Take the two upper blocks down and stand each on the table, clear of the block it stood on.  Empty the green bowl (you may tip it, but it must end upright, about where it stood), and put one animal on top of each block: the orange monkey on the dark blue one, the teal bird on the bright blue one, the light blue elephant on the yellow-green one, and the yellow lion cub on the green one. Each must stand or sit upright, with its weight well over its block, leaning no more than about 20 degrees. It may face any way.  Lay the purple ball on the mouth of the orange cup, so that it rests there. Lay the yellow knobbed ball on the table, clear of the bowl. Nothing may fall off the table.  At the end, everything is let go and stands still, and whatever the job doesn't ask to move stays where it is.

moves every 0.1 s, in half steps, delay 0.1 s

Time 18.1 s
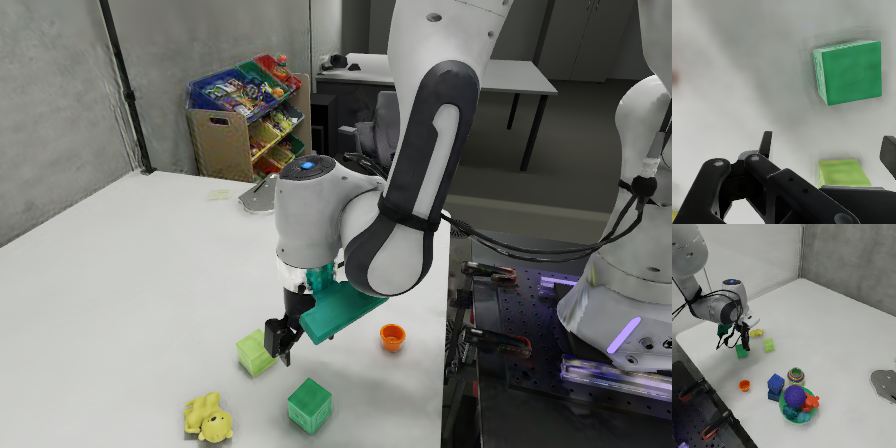C534 R493636361497600501419498442087e562480362

R572456578496538493500
R569464581497536494500
R557470553497526494500
R554474550496526496500
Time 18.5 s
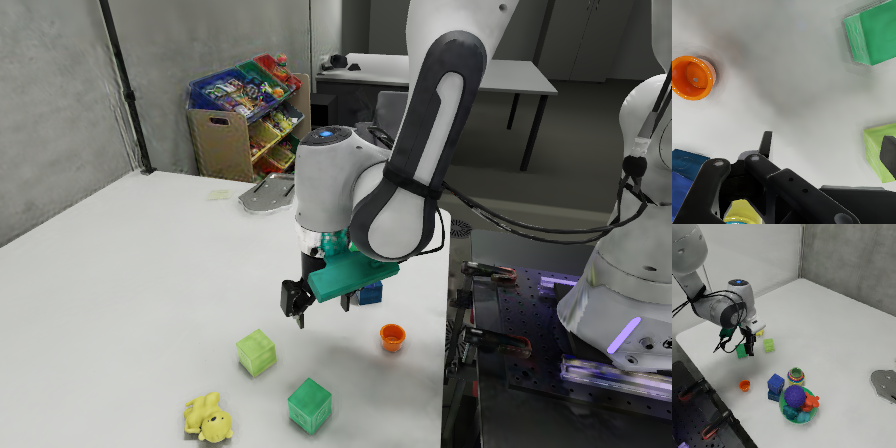C534 R498633373498600501411499454087e566477365

R554476553496528496500
R558478566496532496500
R550480552497526497500
R549480553497526497500
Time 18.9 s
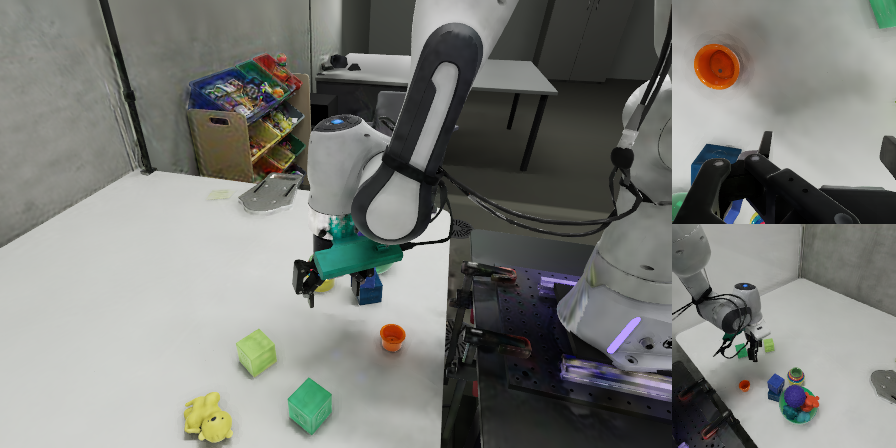C534 R503633383499600501406499466087e568476368

R549480556496528498500
R551480564496532498500
R545480549496524498500
R546480550496526498500
